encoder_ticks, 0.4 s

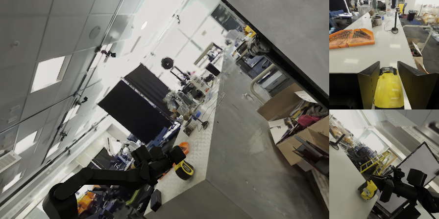R joints 25 113 60 27 -4 -2, 478 234 98, 78 44 -44, 49 -87 0, 32. Camera 152 -529 342, 54 84 -7, 52 -40 -76
2330,3332,2725,2356,2004,2024,32

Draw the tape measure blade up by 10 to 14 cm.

2332,3360,2735,2376,2004,2025,6
